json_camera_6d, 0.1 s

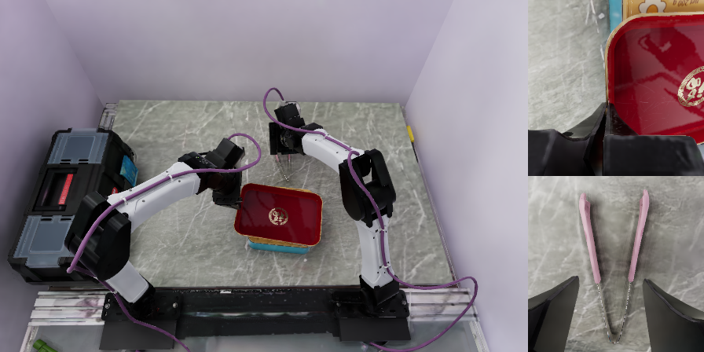R 67 -92 1125, -13 -13 98, 99 -7 12, 62. L -74 79 955, 30 24 92, 95 -3 -30, 2. Camera 979, 3 -52 -86
{"right": {"position": [0.067, -0.092, 1.125], "rotation": [-0.059, -0.989, -0.133, 0.990, -0.075, 0.117], "gripper": 0.062}, "left": {"position": [-0.074, 0.079, 0.955], "rotation": [0.044, -0.969, 0.242, 0.954, -0.031, -0.297], "gripper": 0.002}}

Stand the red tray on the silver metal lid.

{"right": {"position": [0.067, -0.093, 1.125], "rotation": [-0.058, -0.989, -0.135, 0.990, -0.075, 0.117], "gripper": 0.060}, "left": {"position": [-0.062, 0.075, 0.977], "rotation": [-0.012, -0.978, 0.207, 0.950, -0.076, -0.303], "gripper": 0.000}}
